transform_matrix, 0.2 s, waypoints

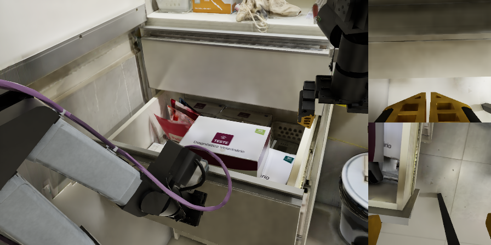R 282 -181 -104, 24 -4 -97, -14 -99 1, 93. L 241 99 -299, 63 -19 -76, -30 -95 -1, 0. Camera -241 -10 239, 82 18 -54, 16 -98 -9
right matrix: 0.960 -0.138 0.243 0.282 -0.132 -0.990 -0.041 -0.181 0.246 0.007 -0.969 -0.104; gripper: 0.093
left matrix: 0.719 -0.303 0.625 0.241 -0.238 -0.953 -0.187 0.099 0.653 -0.014 -0.757 -0.299; gripper: 0.000

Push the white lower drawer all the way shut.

right matrix: 0.960 -0.137 0.245 0.282 -0.131 -0.991 -0.040 -0.181 0.248 0.007 -0.969 -0.104
left matrix: 0.661 -0.167 0.732 0.238 -0.113 -0.986 -0.123 0.073 0.742 -0.002 -0.671 -0.288
